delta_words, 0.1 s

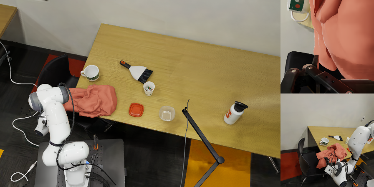R -592 1908 877, 32 42 85, 8 88 -46, 87. Camera 1928, 0 89 45, 100 0 0

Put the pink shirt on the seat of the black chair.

R right 1 away 2 tipright 1 close 3
